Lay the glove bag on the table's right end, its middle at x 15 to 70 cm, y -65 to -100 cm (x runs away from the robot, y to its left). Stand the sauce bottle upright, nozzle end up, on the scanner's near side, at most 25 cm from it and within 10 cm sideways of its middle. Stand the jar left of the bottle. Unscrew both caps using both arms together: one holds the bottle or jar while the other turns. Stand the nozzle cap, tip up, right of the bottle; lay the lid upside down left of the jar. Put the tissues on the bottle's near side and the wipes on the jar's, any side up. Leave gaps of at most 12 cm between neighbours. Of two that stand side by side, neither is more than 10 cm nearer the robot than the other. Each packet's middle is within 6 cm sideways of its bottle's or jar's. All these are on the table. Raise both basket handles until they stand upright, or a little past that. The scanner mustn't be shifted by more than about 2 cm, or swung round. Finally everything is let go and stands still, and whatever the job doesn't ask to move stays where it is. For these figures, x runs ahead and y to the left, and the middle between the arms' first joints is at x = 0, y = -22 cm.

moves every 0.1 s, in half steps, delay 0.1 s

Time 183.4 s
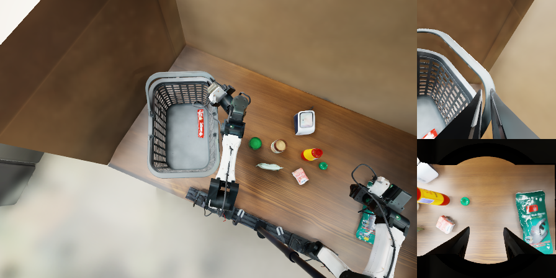C579 R665756240519592535588500452062 L500712349443502582569448550014

L488464457533492504500
L489464454533490504500
L489466450533490504500
L489468448534490502500
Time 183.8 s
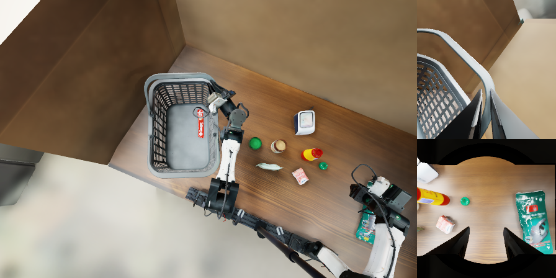C579 R665756240519592535588500452062 L500707344443482580569437535014

L489472448532490502500
L488474446533490500500
L487478449531490501500
L490484451531490501500
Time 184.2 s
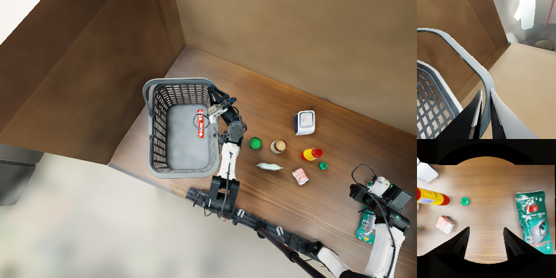C579 R665756240519592535588500452062 L500702336443464574569430519014

L492488455528492502500
L492490455521496503500
L492494455511500504500
L492496455506504504500
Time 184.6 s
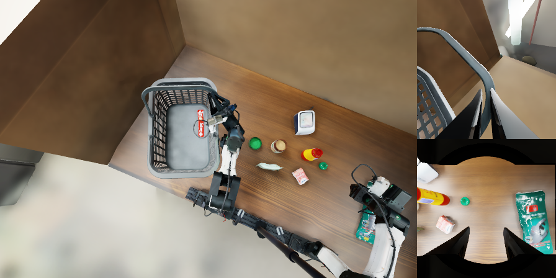C579 R665756240519592535588500452062 L500700329444453568569428507014

L489498463
L491498467504502503500
L492500469503502501500
L490500469503502501500
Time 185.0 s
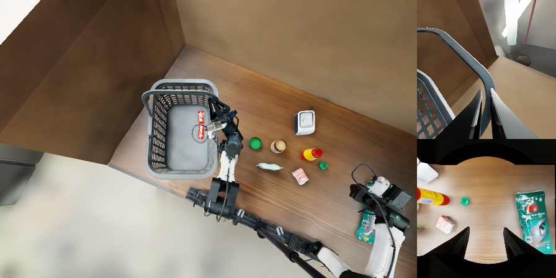C579 R665756240519592535588500452062 L501699324449451570571430503014

L492502473503500501500
L491502480
L491502480503500501500
L491504480503502501500
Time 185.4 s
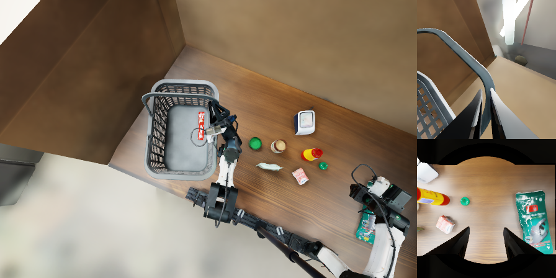C579 R665756240519592535588500452062 L501699321451450571572431500013

L492504477501502502500
L491504482501502502500
L492506488
L492506493
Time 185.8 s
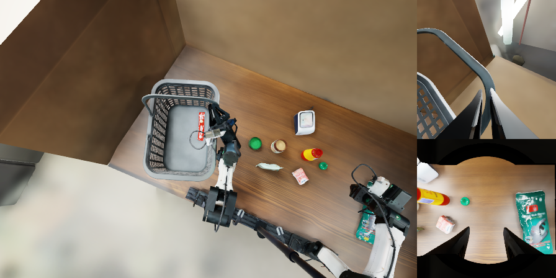C579 R665756240519592535588500452062 L501699319454448572573431498013

L491506495
L491506495
L492506497
L492506497
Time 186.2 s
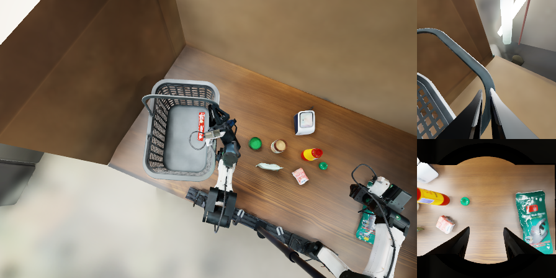C579 R665756240519592535588500452062 L501699319454448572573432497013

L492506497
L492506497
L493506494
L492508493501498497500
L491508486502500495500
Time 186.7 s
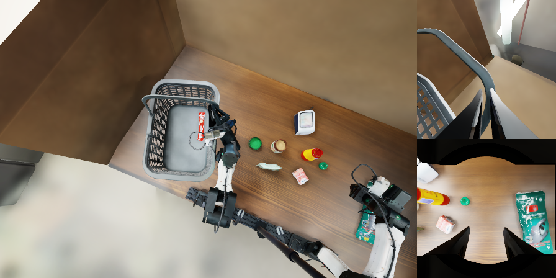C579 R665756240519592535588500452062 L501699318455448572573432496013

L492508484503500492500
L493504486503500492507
L496482482511502490500
L498472477515504490507
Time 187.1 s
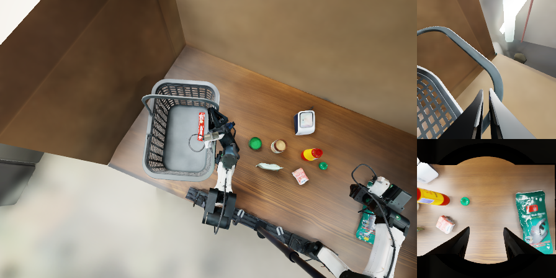C579 R665756240519592535588500452062 L500704317454452574572430500010

L500500500500500500500
L500500500500500500507
hold
L500488500504500500507
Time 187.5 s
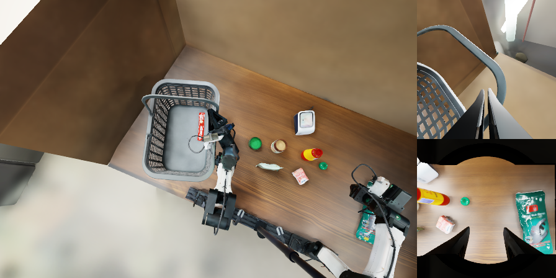C579 R665756240519592535588500452062 L499706316454453575571430500006

L500484500
L500484500504500500507
L500484500
L500484500504500500507
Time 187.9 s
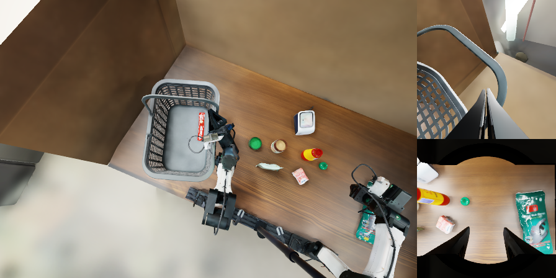C579 R665756240519592535588500452062 L499706316454453575571430500002

L500484500
L500484500504500500507
L500484500
L500486500
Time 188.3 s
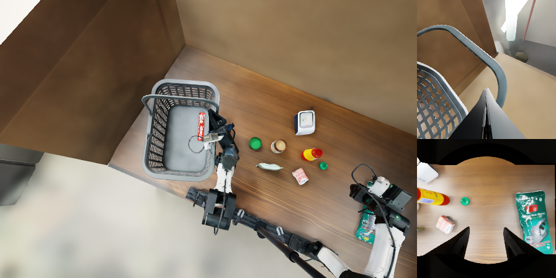C579 R665756240519592535588500452062 L499706316454453575571430500000

L500486500
L500488500
L502490499
L503494501
L502496499
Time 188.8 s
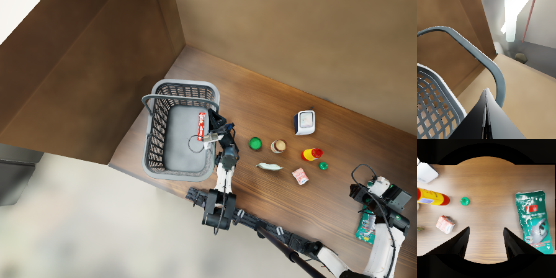C579 R665756240519592535588500452062 L499704316453452574571430499000

hold
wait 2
L496498491498504490514
L491496482496508482509
L480486463498512468512
